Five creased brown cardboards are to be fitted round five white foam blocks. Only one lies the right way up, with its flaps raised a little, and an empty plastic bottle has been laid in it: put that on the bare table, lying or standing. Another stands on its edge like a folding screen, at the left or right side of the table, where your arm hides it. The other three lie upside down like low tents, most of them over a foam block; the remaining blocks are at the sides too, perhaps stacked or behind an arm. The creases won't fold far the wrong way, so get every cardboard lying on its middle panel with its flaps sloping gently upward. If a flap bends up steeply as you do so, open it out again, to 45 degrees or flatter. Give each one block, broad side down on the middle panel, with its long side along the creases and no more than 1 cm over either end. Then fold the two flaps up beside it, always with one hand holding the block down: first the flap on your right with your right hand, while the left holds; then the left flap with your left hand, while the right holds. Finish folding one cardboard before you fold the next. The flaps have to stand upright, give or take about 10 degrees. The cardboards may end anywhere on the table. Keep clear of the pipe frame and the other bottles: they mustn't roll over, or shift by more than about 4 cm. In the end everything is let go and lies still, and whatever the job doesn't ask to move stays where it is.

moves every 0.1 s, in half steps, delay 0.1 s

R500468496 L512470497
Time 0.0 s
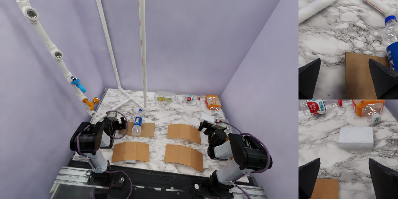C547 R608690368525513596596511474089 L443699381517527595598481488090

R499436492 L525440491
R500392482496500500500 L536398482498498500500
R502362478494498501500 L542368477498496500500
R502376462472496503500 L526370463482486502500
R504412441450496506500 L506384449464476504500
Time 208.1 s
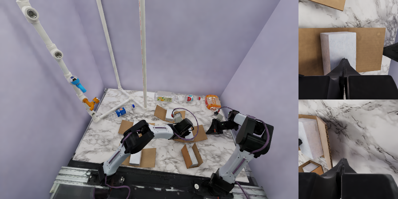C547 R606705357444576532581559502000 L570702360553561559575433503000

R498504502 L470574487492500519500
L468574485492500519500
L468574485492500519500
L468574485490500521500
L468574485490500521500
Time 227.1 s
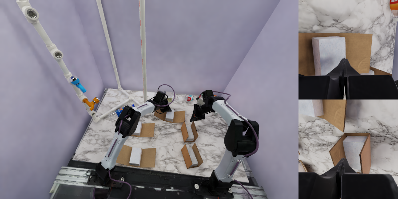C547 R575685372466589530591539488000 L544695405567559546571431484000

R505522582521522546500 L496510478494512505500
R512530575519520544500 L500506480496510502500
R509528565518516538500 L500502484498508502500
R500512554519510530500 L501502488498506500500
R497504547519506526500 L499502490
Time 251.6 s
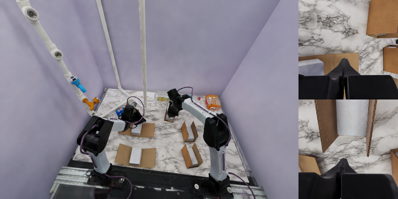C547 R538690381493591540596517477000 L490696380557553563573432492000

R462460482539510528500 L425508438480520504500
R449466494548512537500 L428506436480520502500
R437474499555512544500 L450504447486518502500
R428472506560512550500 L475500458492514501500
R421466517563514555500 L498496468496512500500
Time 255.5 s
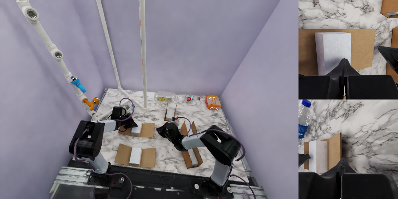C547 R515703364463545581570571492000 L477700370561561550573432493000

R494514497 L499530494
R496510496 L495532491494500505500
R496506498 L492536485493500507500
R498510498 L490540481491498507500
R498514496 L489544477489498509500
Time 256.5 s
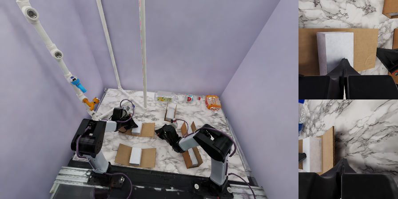C547 R513708364464545581570571492000 L477702371562560551572432492000

R500504496 L487544473485498510500
L487544473485498510500
L487544473485498510500
L487544473485498510500
L489544473485498510500
L489544473485498510500
L487544473485498510500
L487544473485498510500
R498502500 L487544473485498510500
R496502498 L487544473485498510500
R488502499 L487544473485498510500
R480502502 L489544473485498510500
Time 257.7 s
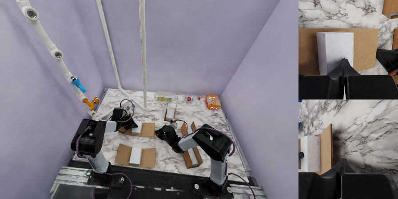C547 R513709363464546581571570491000 L477702371562560551572431492000

R470498505 L487544473485498510500
R461490510 L487544473485498510500
R451472515 L487544473485498510500
R449462516 L487544473485498510500
R447454514 L487544473485498510500
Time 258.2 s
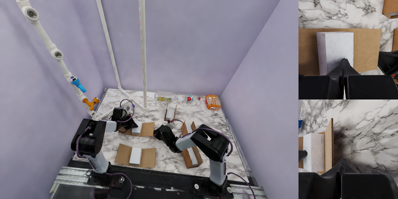C547 R507708363464546581571570492000 L477702371562560551572431492000

R449448512 L487544473485498510500
R449448510 L487544473485498510500
R447444510 L487546473485498510500
R453452511 L487544473485498510500
R461462510 L489544473485498510500
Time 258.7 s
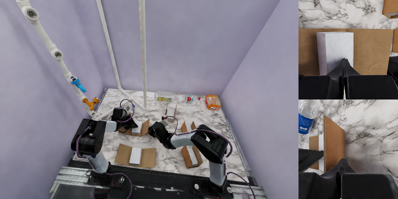C547 R496701365463546581571570492000 L477702371562560551572431492000

R473476509 L487544473485498510500
R481486508 L487544473485498510500
R483490506 L487544473485498510500
R481494506 L487544473485498510500
R479494506 L487546473485498510500
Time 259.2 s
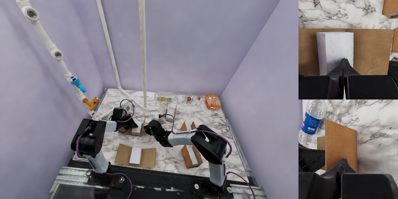C547 R492697366464546581571570492000 L477702371562560551572431492000

R481494506 L487544473485498510500
R485494506 L487544473485498510500
R487494506 L487544473485498510500
R489494507 L487544473485498510500
R489492507 L489544473485498510500
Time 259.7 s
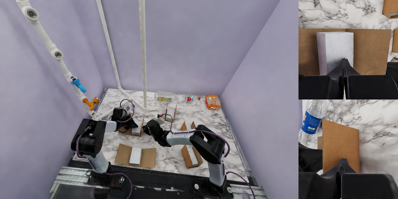C547 R490697366464546581571570491000 L477702371562560551572431492000

R491492507 L487544473485498510500
R493492507 L487544473485498510500
R493492507 L487544473485498510500
R492492505 L487544473485498510500
R492494505 L487546473485498510500
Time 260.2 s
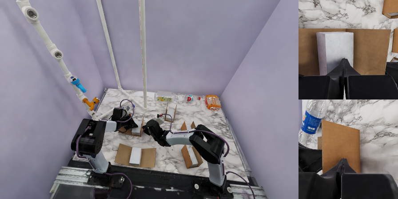C547 R489697366464546581571570491000 L477702371562560551572431492000

R496496502 L487544473485498510500
L487544473485498510500
L487544473485498510500
L487544473485498510500
R510490499502502498500 L494516485494500505500
R522478498502502496500 L499488494502502502500
R524474497 L502478498506502499500
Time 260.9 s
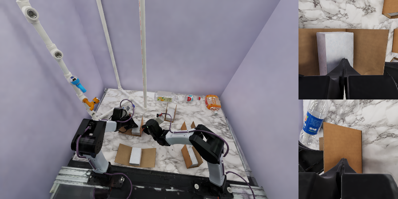C547 R489696366465547581571570491000 L477702371562560551572431492000

R526442497500502486500 L503448506516502498500
R528408497503502475500 L503418512526502497500
R508386495504502467500 L496414504527500493500
R485380490508502463500 L489426495523496489500
R463416478504500461500 L467458474512488481500
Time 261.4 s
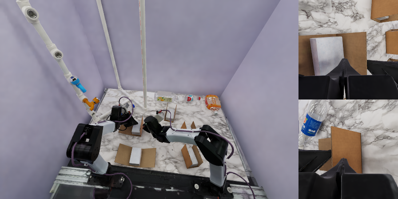C547 R489687367471550581577562490000 L478692373563552557571432484000

R460464468499502458500 L447484454505482471500
R461516476495504458500 L426492450502478466500
R464558488493506456500 L424482454506478463500
R487564493492506465500 L453472473511488471500
R492556501494506468500 L450470485512496479500
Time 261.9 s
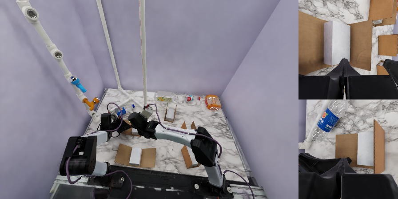C547 R474678363477552582586550492000 L465692364560544567562422495000

R491542505499506472500 L443474492511502487500
R489524509502506480500 L449480494509504491500
R500544502501504472500 L439488495508506495500
R522564496500504462500 L439494495506512497500
R526556501500506464500 L445496496504512500500
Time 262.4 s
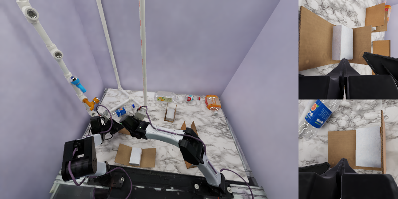C547 R470686364485555582592539490000 L453689363559537572556417496000

R530560501502504460500 L436502505504510502500
R534556500502504460500 L446508502504512502500
R530536501502502468500 L460508500504512500500
R526520501501502476500 L468520504504510498500
R522506502502502484500 L483524506506512499500
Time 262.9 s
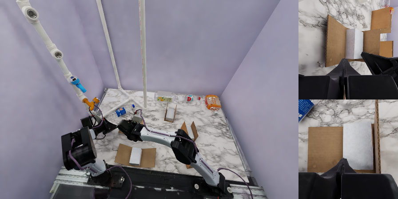C547 R472697363496558582597522488000 L441692365559538572556417497000

R519496504503502488500 L483528512506510499500
R517498504503502490500 L481518514510508501500
R516500502503500490500 L482506518512506503500
R512502501501500492500 L484500518514506502500
R510502501 L484500518512504503500
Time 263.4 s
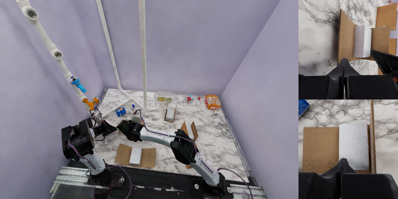C547 R473696364499557582598518488000 L440700365561539569555416499000

R508502499 L485502514510504501500
R504502500 L485502514510504501500
L485502514510504501500
L485502514510504501500
L487494513510504501500
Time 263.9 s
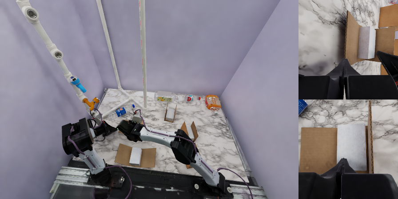C547 R474696364500557582598516488000 L439703365561539569555416499000

L489490513510504501500
L491484511510504501500
L491484511510504501500
L491486511510504501500
L491486511510504501500
L493488509508504501500
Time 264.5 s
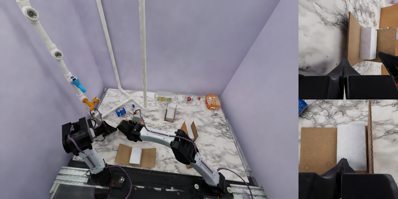C547 R474696364500557582598516488000 L438704366561539569555417498000

L496492504506504499500
hold
hold
hold
hold
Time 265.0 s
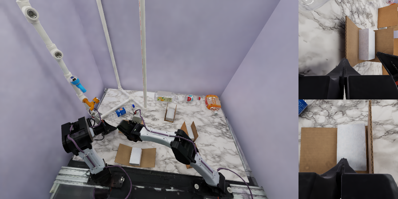C547 R474696364500557582598516488000 L437702367562536569555417494000

hold
R502508500 L502508498
R502516500 L504514500
R500522500 L506524499
R496522502 L510528499
R494528503500500504500 L512530499
R494536501498500502500 L514528496
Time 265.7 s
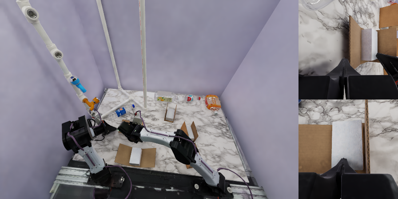C547 R476700363502558582598514488000 L437705368562536569555417493000

R494536501 L515528492
R496538498496498500500 L517524490
R498542496496498498500 L517520490
R499546494494498497500 L517516490
R501550492491498495500 L517516488494498499500
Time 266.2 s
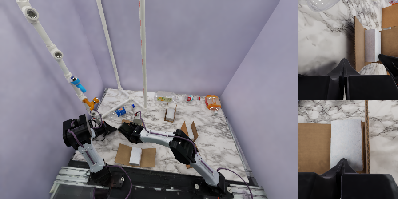C547 R476701363501557582598515488000 L437708369562535570556417491000

R503556490489496493500 L517518486492498499500
R505560487489496493500 L515520486492498499500
R505562487489496493500 L515520486492498499500
R505560487489496493500 L515518486492498499500
R505560487487496493500 L515516486492498499500
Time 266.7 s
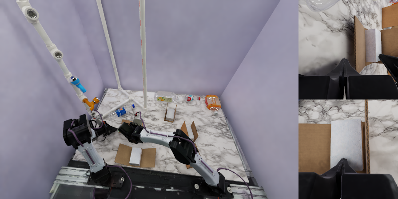C547 R476701363501557582598515488000 L438708369563534570556417491000

R504560485487496491500 L513514487492498499500
R504560485487496491500 L513514487492498499500
R504560485487496491500 L511512489492496499500
R505558487487496491500 L506508495494496501500
R504558485487496491500 L500504500
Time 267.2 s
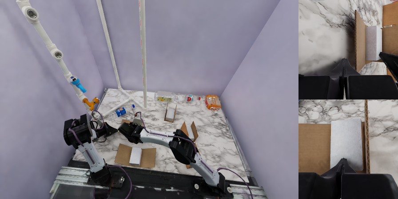C547 R476701363501557582598515488000 L440710367563536569555417493000

R504558485487496491500 L496500502
R504558485487496491500 L496500502
R505558487487496491500 L496500502
R505558487487496491500 L496500502
R505558487487496491500 L496500502
R504558485487496491500 L496500502
R504558485487496491500
R504558485487496491500 L496500502
R504558485487496491500
R504560485487496491500
R504558485487496491500 L500494504504502500500
R504558485487496491500 L505488506508504499500
R504558485487496491500 L513488505508504499500
R504558485487496491500 L521488504506502499500
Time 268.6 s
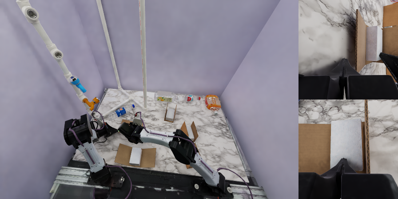C547 R476701363502557582598515488000 L440710367562536569555417494000

R505558487487496491500 L536486498504504498500
R504558485487496491500 L545482493504504496500
R504560485487496491500 L551468492503502494500
R504558485487496491500 L556454494503502494500
R504558485487496491500 L554438496503502494500
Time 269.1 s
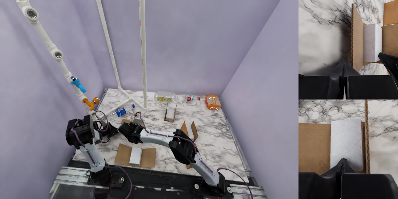C547 R476701363502557582598515488000 L446709366562537569557418493000

R504558485487496491500 L554430498505502493500
R504558485487496491500 L556436496501500494500
R504558485487496491500 L561448487495500491500
R504558485487496491500 L559466485491500491500
R504558485487496491500 L549480485489498489500
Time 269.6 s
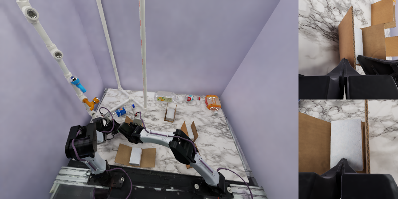C547 R476701363502557582598515488000 L456697367563534570558420487000

R504560485487496491500 L537492486489498489500
R504558485487496491500 L528496485489498491500
R504558485487496491500 L525494487493500491500
R506558485487496491500 L527492489495502492500
R504558485487496491500 L523494489497502492500
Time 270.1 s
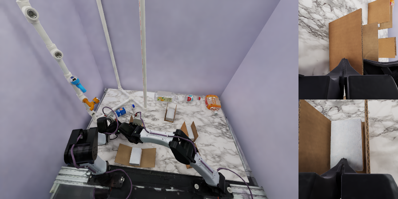C547 R476701363502557582598515488000 L462696366562536570557419491000

R504558485487496491500 L519500490495502494500
R504558485487496491500 L513504490495500494500
R504558485487496491500 L509502493496500496500
R504558485487496491500 L509502491
R504558485487496491500 L509498493
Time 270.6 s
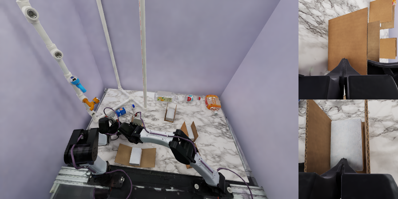C547 R476701363502557582598515488000 L463697365560538570558419494000

R504558485487496491500 L509498491497502494500
R504558485487496491500 L511496491497504494500
R504558485487496491500 L511496491497504494500
R504560485487496491500 L509494493499504494500
R504558485487496491500 L507494493499504494500
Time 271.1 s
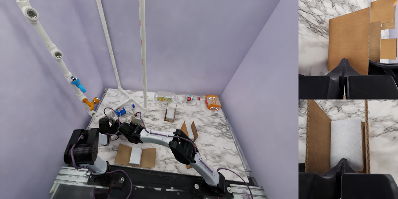C547 R476701363502557582598515488000 L463697365560538570558418495000

R506558485487496491500 L507496493
R504558485487496491500 L506494495
R504558485487496491500 L504494500
R506558485487496491500 L502496502
R506560485487496491500
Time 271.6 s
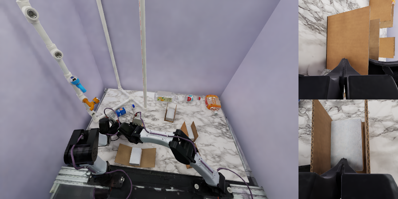C547 R476701363502557582598515488000 L464697364562538569556417496000

R504558485487496491500
R504558485487496491500
R504560485487496491500
R506558485487496491500
R504558485487496491500
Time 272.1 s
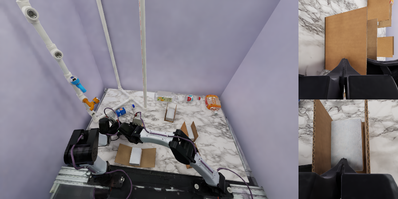C547 R476701363502557582598515488000 L465696364563536569555417494000

R506558485487496491500
R501534492492498497500 L480498500
R498510498496498500500 L464492498
R494486505500500504500 L458478481498502502500
R491464509505502509500 L460464468496504504500
R493434509507502509500 L488452451495514509500
R495406509507502511500 L511456440491518511500
R497390508507502511500 L523472439485520510500
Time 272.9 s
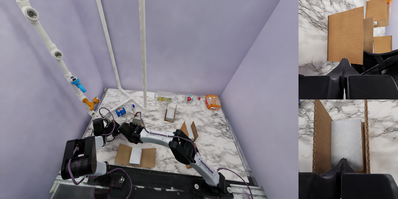C547 R476701363502556583598515488000 L459691360562537570557418493000

R502368502507502511500 L532494426477520511500
R501348494510502515500 L541506415471524513500
R498354496510502517500 L533508432475518511500
R495354492512504519500 L525506439479514512500
R494362481512502517500 L521516439480512516500
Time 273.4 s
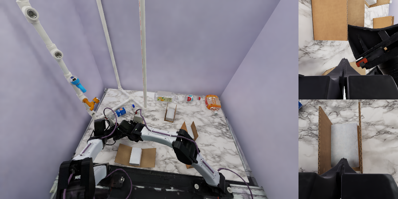C547 R478693362503557582598513487000 L465688348568545558560420493000

R496368464510502515500 L530524428478516519500
R499364454510502515500 L535528420478520521500
R505370455510502521500 L533536414476520523500
R516380460509502525500 L530546408472518523500
R526396463509502525500 L528552406472516523500
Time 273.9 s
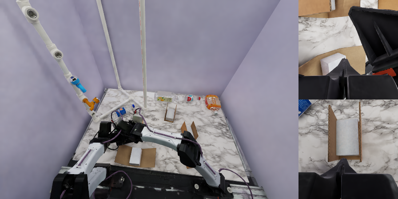C547 R477683355501558582598514489000 L474690336571554545564424490000

R542426457504500532500 L527556402470514523500
R543450449500498540500 L525554403469512526500
R524456459502496538500 L510542430474504521500
R512448460501494548500 L496532460480496516500
R504446459500492554500 L484526484483490514500
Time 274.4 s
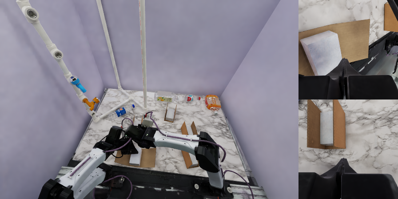C547 R490681346498560580597519488000 L482695320571564528569429485000

R517458452498492551500 L483524490487490511500
R518454448496490553500 L485520490489492509500
R512452446496490559500 L485518490491494509500
R520462441496490557500 L489516489491496507500
R521470439494490557500 L491512491492498505500
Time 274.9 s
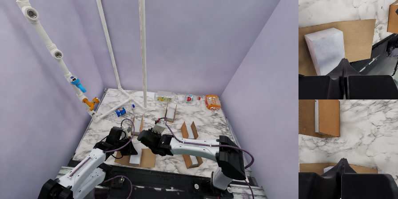C547 R501684336485562577593535490000 L480697319568568528572431491000

R516474442494488557500 L495506494
R516480442494488557500
R498472460497490549500
R494478462497490547500
R490484463497490549500
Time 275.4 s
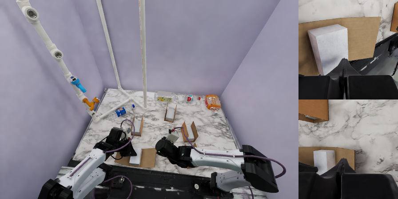C547 R512689325470563572585551491000 L480698318567570526573433493000

R503500455497490547500
R500492462499492542500
R483478474500492538500
R474472483500492536500
R476476485500492532500
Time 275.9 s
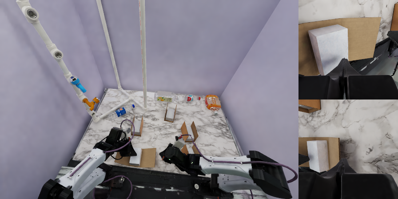C547 R518696318461561568579561491000 L479698318567570526574433493000

R480480484499494528500
R479476488501494526500
R477472491501494524500
R475472491501494524500
R477472491501494524500
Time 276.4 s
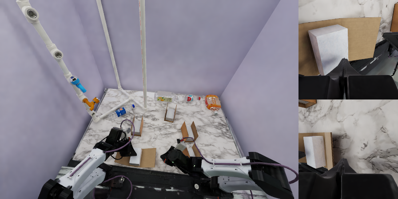C547 R519700315457561566576564491000 L479698318567570526574433493000

R479474492502496522500
R477472494502496522500
R473466497502496522500
R472462499502496520500
R472460499504496520500
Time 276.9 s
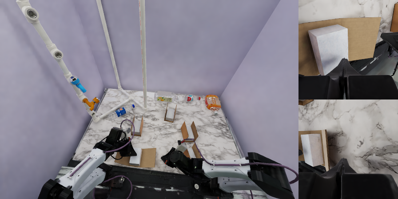C547 R520702314455561565575566490000 L479698318567570526574433493000

R474462499504496518500
R474462501504496518500
R476466501504496516500
R482476500501498512500
R488486499501498506500
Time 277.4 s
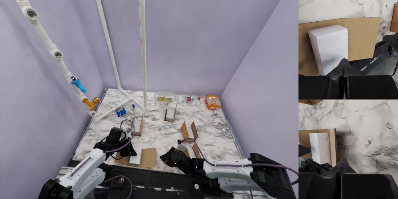C547 R518698314450557565571570492000 L480698318567570526573432493000

R494492501
R496494500
R498496502
R498496502
R498496502
R498496502
R498496502
R498496502
R498496502
R498498502
hold
